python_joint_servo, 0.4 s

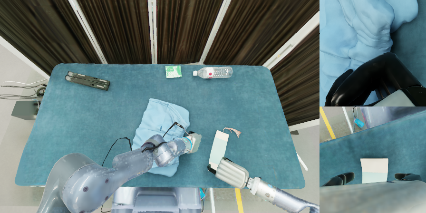R joints 29 -68 -15 -73 -126 71 -21, 246 -284 55, 0 0 -100, 27 96 0, 77, tips -21 80 133, -31 145 140, -33 76 90, -45 76 72, -61 78 61. L joints -112 -100 -5 -59 40 -6 60, 364 -106 49, 22 48 -85, -6 -86 -50, 63, tips -3 83 130, 11 137 141, 18 75 89, 32 78 73, 50 79 67. Camera 272 -7 751, 36 1 -93, 2 -100 0
right.servo_j([0.504, -1.194, -0.254, -1.281, -2.199, 1.237, -0.360])
right.gripper.move(0.077)
right.move_thumb(-0.021, 0.080, 0.133)
right.move_index(-0.031, 0.145, 0.140)
right.move_middle(-0.033, 0.076, 0.090)
right.move_ring(-0.045, 0.076, 0.072)
right.move_little(-0.061, 0.078, 0.061)
left.servo_j([-1.959, -1.749, -0.090, -1.032, 0.689, -0.102, 1.055])
left.gripper.move(0.063)
left.move_thumb(-0.003, 0.083, 0.130)
left.move_index(0.011, 0.137, 0.141)
left.move_middle(0.018, 0.075, 0.089)
left.move_ring(0.032, 0.078, 0.073)
left.move_little(0.050, 0.079, 0.067)

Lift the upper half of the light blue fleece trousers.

right.servo_j([0.501, -1.129, -0.226, -1.393, -2.120, 1.183, -0.379])
right.gripper.move(0.084)
right.move_thumb(-0.021, 0.081, 0.132)
left.servo_j([-1.896, -1.802, -0.103, -0.999, 0.724, -0.083, 1.087])
left.gripper.move(0.060)
left.move_thumb(-0.003, 0.082, 0.130)
